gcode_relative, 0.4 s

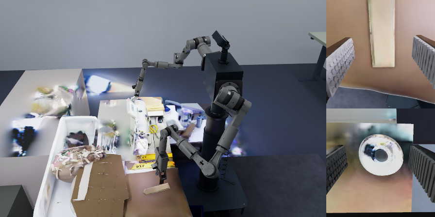R 505 -578 25, 30 -2 -95, -6 -100 0, 64. L 391 427 100, 8 3 -100, 22 -98 -1, 60. Camera 495 1561 1365, -9 -82 -56, -99 11 0

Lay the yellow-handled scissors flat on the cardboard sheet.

T1 G91 G1 X-41.1 Y31.7 Z43.9 A0.2 B2.4 C0.8 S64.5
T2 G91 G1 X0.0 Y0.0 Z0.0 A0.0 B0.0 C0.0 S60.9
